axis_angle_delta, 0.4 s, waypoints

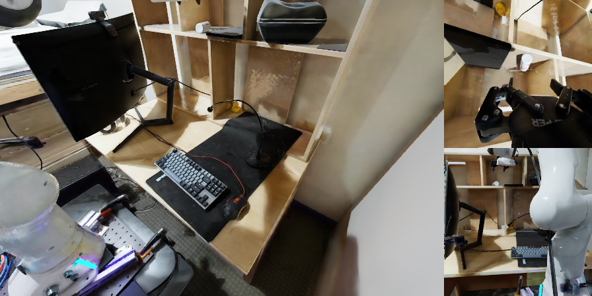R 813 209 608, 78 22 -59, -28 96 0, 88. Camera 95 -466 626, 62 44 -65, 58 -82 -1

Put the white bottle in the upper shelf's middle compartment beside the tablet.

position: 0.1 -0.1 -0.7; rotation: 0.18 0.93 -0.34 0.5; gripper: 8.8
